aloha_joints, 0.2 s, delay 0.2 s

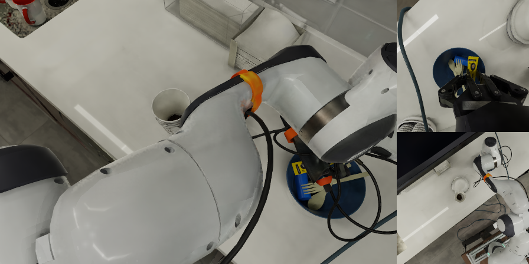R joints -39 46 27 -70 -21 111 16, 696 -264 87, -1 -1 -100, 44 90 -1, 25. Camera 340 -264 731, 31 33 -89, 72 -69 0
[-0.675, 0.798, 0.479, -1.222, -0.370, 1.930, 0.285, 0.28]

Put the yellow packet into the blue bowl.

[-0.681, 0.846, 0.474, -1.204, -0.386, 1.963, 0.277, 0.00]
